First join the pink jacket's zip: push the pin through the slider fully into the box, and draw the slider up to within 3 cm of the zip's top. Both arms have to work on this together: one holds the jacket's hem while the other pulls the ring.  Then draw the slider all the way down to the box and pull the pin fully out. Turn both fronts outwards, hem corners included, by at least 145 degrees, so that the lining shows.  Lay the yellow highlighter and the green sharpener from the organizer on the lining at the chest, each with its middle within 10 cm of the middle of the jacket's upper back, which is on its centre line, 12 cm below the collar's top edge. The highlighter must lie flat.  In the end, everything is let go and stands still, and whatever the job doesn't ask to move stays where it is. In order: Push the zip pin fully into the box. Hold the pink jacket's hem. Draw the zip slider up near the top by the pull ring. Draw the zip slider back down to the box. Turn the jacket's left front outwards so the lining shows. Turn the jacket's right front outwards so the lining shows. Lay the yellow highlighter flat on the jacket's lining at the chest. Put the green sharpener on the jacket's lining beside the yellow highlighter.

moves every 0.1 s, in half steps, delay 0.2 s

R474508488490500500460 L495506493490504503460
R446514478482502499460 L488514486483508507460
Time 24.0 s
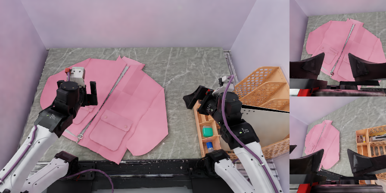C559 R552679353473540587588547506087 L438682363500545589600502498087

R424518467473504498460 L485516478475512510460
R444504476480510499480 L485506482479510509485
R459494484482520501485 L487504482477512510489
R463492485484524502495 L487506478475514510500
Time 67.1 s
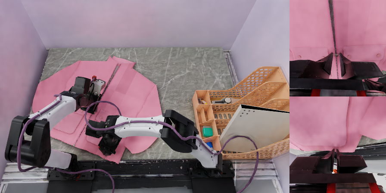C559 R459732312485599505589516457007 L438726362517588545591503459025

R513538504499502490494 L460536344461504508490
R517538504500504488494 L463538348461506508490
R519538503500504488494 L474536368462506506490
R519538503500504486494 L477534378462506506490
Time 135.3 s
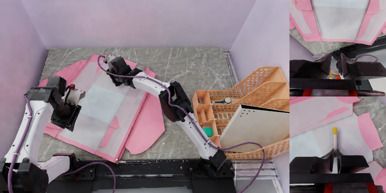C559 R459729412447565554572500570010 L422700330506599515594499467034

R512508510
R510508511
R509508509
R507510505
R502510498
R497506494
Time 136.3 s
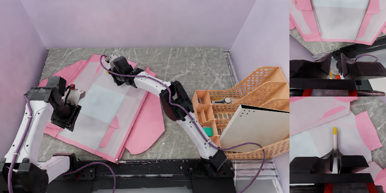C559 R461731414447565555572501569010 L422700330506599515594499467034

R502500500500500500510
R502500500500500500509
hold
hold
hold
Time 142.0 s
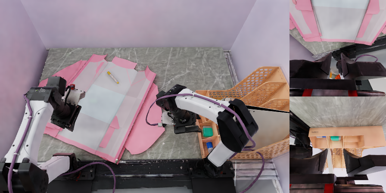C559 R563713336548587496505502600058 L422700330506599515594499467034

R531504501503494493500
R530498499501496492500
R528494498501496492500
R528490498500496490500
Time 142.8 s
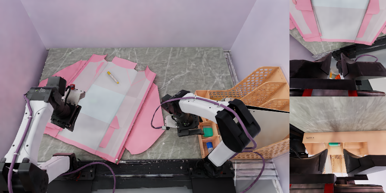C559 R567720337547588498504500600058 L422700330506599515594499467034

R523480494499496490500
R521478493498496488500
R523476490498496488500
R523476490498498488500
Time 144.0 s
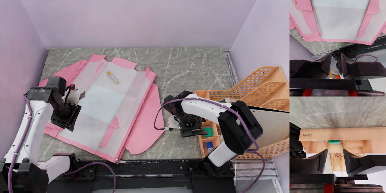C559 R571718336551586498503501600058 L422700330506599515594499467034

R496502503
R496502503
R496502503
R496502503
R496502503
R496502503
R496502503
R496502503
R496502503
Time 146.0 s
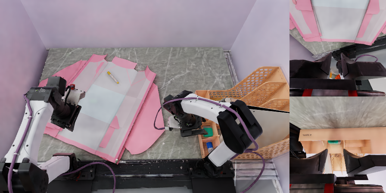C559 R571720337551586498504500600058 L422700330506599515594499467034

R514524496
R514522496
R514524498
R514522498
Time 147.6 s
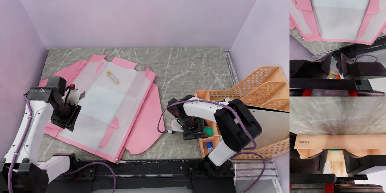C559 R574726335551586496504502600058 L422700330506599515594499467034

R501500504
R501500504
hold
hold
hold
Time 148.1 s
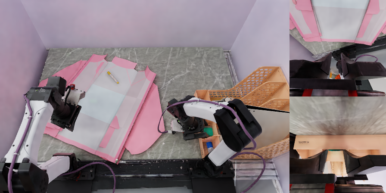C559 R575726336551586497503501600057 L422700330506599515594499467034

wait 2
R502504500500500500495
R504508501500500500495
R502508500
R501506496
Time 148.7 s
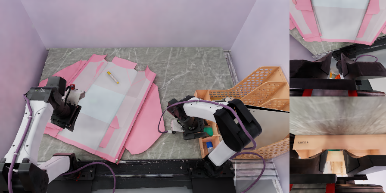C559 R575727336551586499503500600053 L422700330506599515594499467034

R499502496498502502474
R499502496498502502474
R499502494498502502476
R499502494498502502477
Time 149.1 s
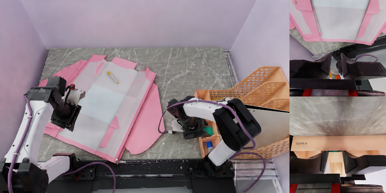C559 R575727337552586499502500600050 L422700330506599515594499467034

R499502494498502502477
R499502494
R499502494
R499500494
R499502494
R499500494
R499500494
R499502496
R499502496
R499490492
R497480490
R496466486
R494452485
R492436485
R486426488
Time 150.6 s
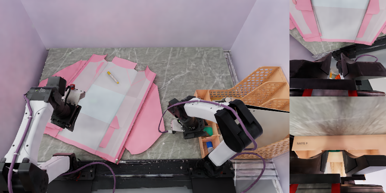C559 R575726336550587499503500600050 L422700330506599515594499467034

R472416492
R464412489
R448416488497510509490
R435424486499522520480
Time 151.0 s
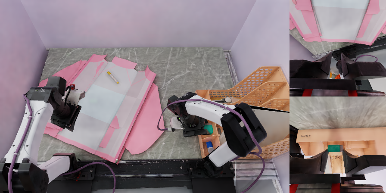C559 R571718337549587500502499600047 L422700330506599515594499467034

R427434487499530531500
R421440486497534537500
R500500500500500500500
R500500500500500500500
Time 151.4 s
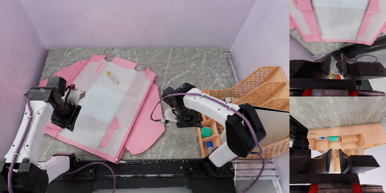C559 R561709339535593499513497599027 L422700330506599515594499467034

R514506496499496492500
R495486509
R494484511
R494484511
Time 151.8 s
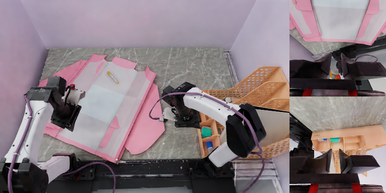C559 R562711337536593497513499599027 L422700330506599515594499467034

R500488510501502492532
R507494509499506482532
R517500506496510472523
R526506500490512463500
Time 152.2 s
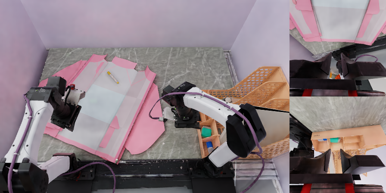C559 R561711338536593497513498599057 L422700330506599515594499467034

R528506496494510471500
R526504496497508478500
R524500496502506488500
R523502494500504490500
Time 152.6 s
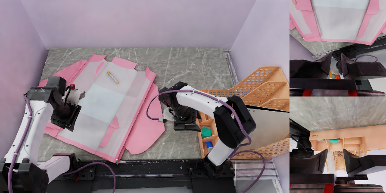C559 R564714339546588492517500599058 L422700330506599515594499467034

R521508493500502490500
R517508493501502492500
R517510495501500494500
R516510496501500494500
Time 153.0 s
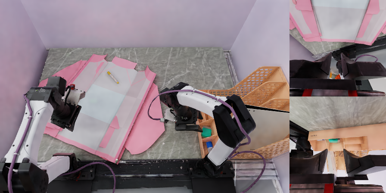C559 R565716338548587491518500598058 L422700330506599515594499467034

R514504498501500494500
R510500499501500494500
R510496499501500494500
R510494497501500494500
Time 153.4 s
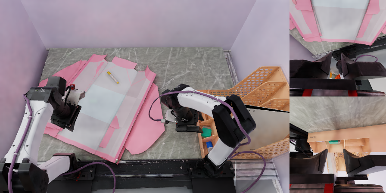C559 R566717338548587491519499598058 L422700330506599515594499467034

R510494497499498494500
R510494497499498494500
R509494495499498494500
R509496495
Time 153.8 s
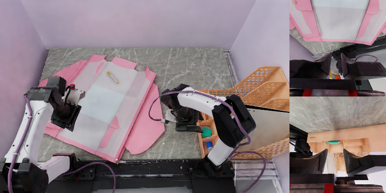C559 R566717339548587492519499598058 L422700330506599515594499467034

R505496495
R503496495
R501496496
R501496496
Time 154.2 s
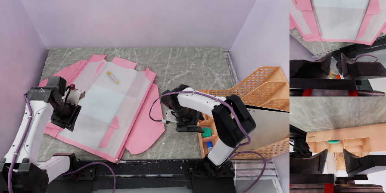C559 R567717338550586492518498598058 L422700330506599515594499467034

R502496498
R502496498
hold
hold
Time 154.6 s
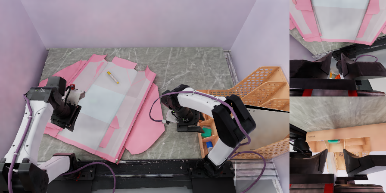C559 R568717338550586491518499598058 L422700330506599515594499467034

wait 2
R502506498500502502500
R503512493
R505518491498504500500
R505518491
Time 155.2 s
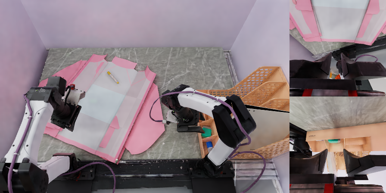C559 R568717337550586491518499598058 L422700330506599515594499467034

R502522498
R502524500
R502528502
R501524504
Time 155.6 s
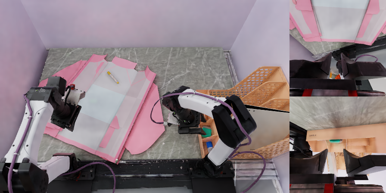C559 R570718336552585489519501598058 L422700330506599515594499467034

R497520507
R493514509
R493514509
R495512507
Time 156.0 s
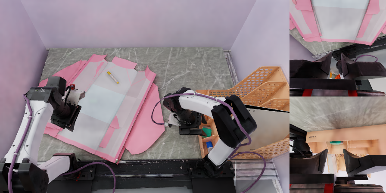C559 R570719335551585489520501598058 L422700330506599515594499467034

R495512507
R495510507
R497508505
R498506502
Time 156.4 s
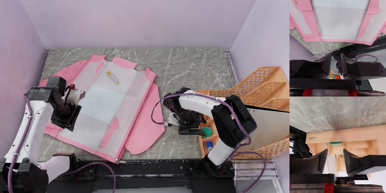C559 R570720336550586490520500598058 L422700330506599515594499467034

R500504498
R500504498
R501502496
hold
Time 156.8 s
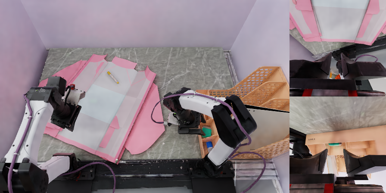C559 R570721336550586491520499598058 L422700330506599515594499467034

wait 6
R504508499
R510516499
R512522500
R512524502
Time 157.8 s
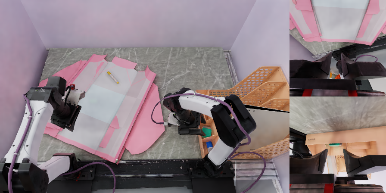C559 R570722336550586489520500598058 L422700330506599515594499467034

R505518507
R505516507
R505516507
R507516505
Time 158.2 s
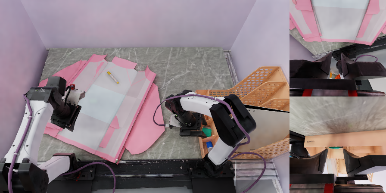C559 R572724335550586489520501598058 L422700330506599515594499467034

R509516505
R507514505
R507510503
R505508503
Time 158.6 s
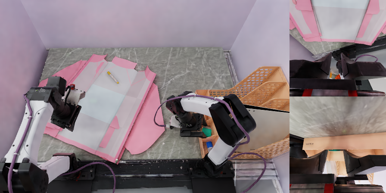C559 R573727335550586489520501598058 L422700330506599515594499467034

R503506504
R503506504
R500506502
R500506502
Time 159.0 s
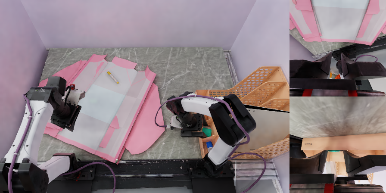C559 R574727335550586489519501598058 L422700330506599515594499467034

R500506502
R498506502
R498506502
R498506502502502502493
R498506502502502502493
R499506504502502502495
R495504507
R493504507
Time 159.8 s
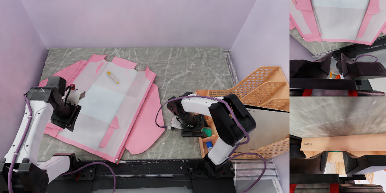C559 R574727335551585489519502598052 L422700330506599515594499467034

R493504507
R493504507503500504474
R493504507503500504474
R493504507503500504476
R493504507503500504476
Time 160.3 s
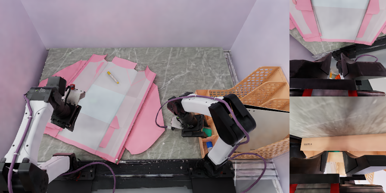C559 R575727335551585488519502598051 L422700330506599515594499467034

R493504507503500504476
R495502505
R495502505
R495502505
R495502505
R495502505
R495502505
R495502507
R497502507
R497502507
R497492505502496502490
R499484504502492502490
R499472504502486502490
R501460504502482502490
R500448502502480502490
R505438495500478498490
R508430489495482493490
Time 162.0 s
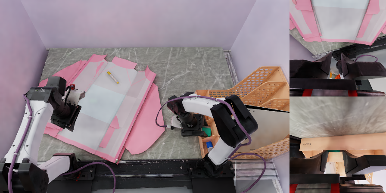C559 R574726336548588493517499599051 L422700330506599515594499467034

R510422486493486491490
R508422487492490489490
R510426484490490489490
R515440480490492487490
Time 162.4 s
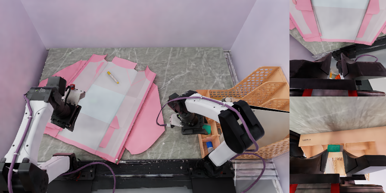C559 R572720338546589498512496599051 L422700330506599515594499467034

R517452477488492488490
R519460477490492487490
R517462479490492489490
R515464481492494489490
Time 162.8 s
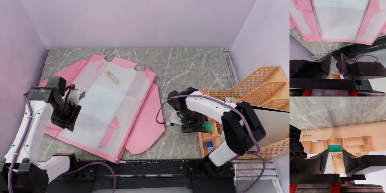C559 R572717338546588497512497599051 L422700330506599515594499467034

R513464482492494489490
R514468484492494489490
R516474483492496489490
R518482485493498491490
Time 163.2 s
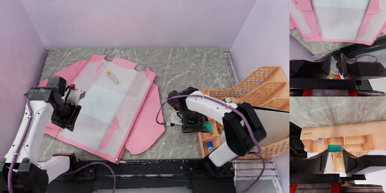C559 R571715337547588497510498599051 L422700330506599515594499467034

R515488490495498491490
R509494495497498494490
R504498499
hold
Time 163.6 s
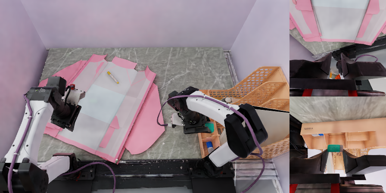C559 R574713335550586495509501600051 L422700330506599515594499467034

hold
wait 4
R478490501501504506490
R456478503501506510490
R429468501503514522490
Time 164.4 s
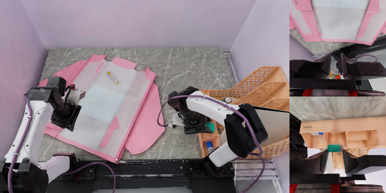C559 R574712336551586495508500600051 L422700330506599515594499467034

R416468493501524532490
R435482482496526527490
R433486482495528531490
R425488485493530535490
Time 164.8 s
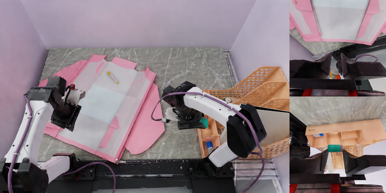C559 R562706339539592500511495599051 L422700330506599515594499467034

R434490490495526531490
R426494507499526533490
R424500520503524532490
R423502528504524530490
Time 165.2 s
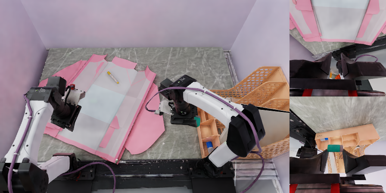C559 R554703340526597499520496598051 L422700330506599515594499467034

R418506545509524533490
R416510557511522535490
R410512570514522536490
R426514560511520531490
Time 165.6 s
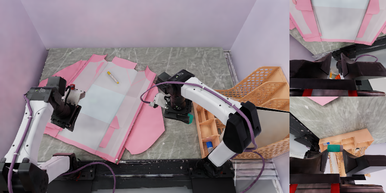C559 R546702345516599501528495596051 L422700330506599515594499467034

R427512566513520532490
R426512570515520534490
R417510581518522536490
R426510574515520532490
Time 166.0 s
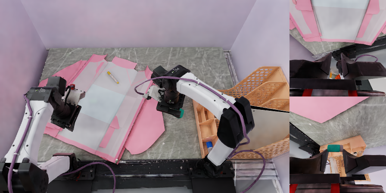C559 R537702351506600505533493594051 L422700330506599515594499467034

R425510576515522534490
R423508578516522536490
R416504590518524540490
R427504580516520536490
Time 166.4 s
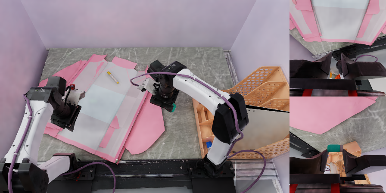C559 R529703360497599512539490592051 L422700330506599515594499467034

R423504582516520536490
R421504583516520538490
R411502594520520541490
R423502582518518538490
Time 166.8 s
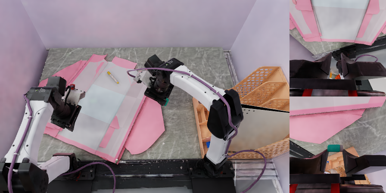C559 R520704370487597519547489588051 L422700330506599515594499467034

R422498587518518538490
R419494591520520539490
R410492603523522543490
R424494588518518538490
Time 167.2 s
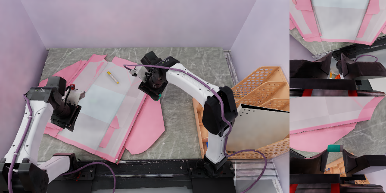C559 R513705377480594526552488585051 L422700330506599515594499467034

R423494591518518540490
R419490593520518541490
R411488605523520545490
R423486591520516539490
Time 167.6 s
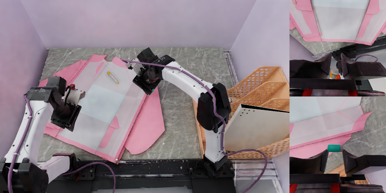C559 R505706385472590533559489580051 L422700330506599515594499467034

R421484593522516541490
R419482595523516543490
R411478605525518545490
R421478595522516541490
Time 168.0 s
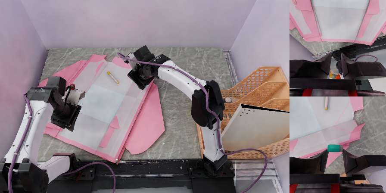C559 R497707394466585541565490576051 L422700330506599515594499467034

R421478595522516541490
R424476597525516543490
R415470608527518546490
R427470594524514541490
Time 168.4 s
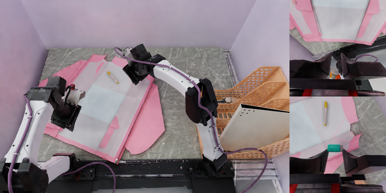C559 R489708403460578548570492571051 L422700330506599515594499467034

R425474594526516541490
R425478594529518542490
R432474585526516541490
R440484572523510535490
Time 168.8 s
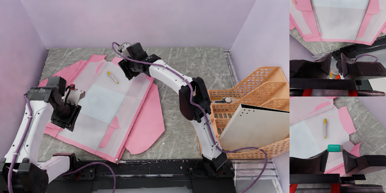C559 R481710413455570556575496566051 L422700330506599515594499467034

R448488558518506528490
R453488552518504526490
R455494547518502524490
R462506540515502520490
